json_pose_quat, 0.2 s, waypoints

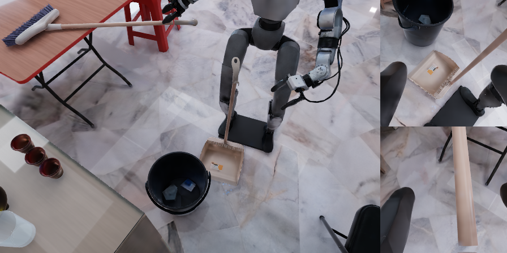R 83 -446 767, 32 -73 -61, -91 -41 0, 69. L 298 122 669, 38 -65 -66, -71 -66 25, 67. Camera 1008 53 1501, -48 -22 -85, -35 93 -4
{"right": {"position": [0.083, -0.446, 0.767], "rotation": [0.242, 0.752, -0.488, 0.372], "gripper": 0.069}, "left": {"position": [0.298, 0.122, 0.669], "rotation": [0.262, 0.854, -0.316, 0.319], "gripper": 0.067}}

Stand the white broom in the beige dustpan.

{"right": {"position": [0.079, -0.453, 0.773], "rotation": [0.250, 0.744, -0.492, 0.377]}, "left": {"position": [0.299, 0.125, 0.670], "rotation": [0.259, 0.857, -0.313, 0.319], "gripper": 0.069}}
